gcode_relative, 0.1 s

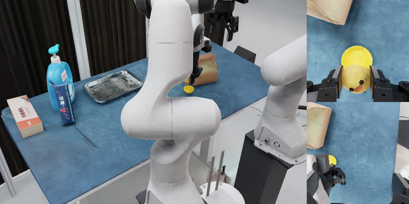R 330 -243 298, -2 1 -100, -100 0 2, 85. L 416 -168 74, -1 0 -100, -100 -8 1, 30. Camera -517 652 890, 66 -44 -61, -56 -83 0

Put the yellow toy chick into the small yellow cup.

T2 G91 G1 X-0.1 Y0.0 Z-3.3 A0.0 B0.0 C0.0 S0.0
